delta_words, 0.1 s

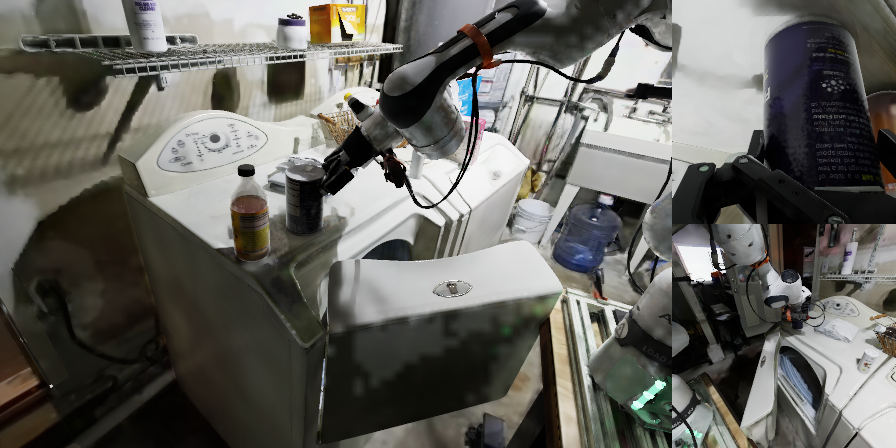R -29 335 685, -69 72 -2, 3 0 -100, 79. Camera 427, 3 52 85, 100 -7 0

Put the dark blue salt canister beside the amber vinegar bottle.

R left 5 up 2 near 3 ccw 1 tipleft 1 close 36
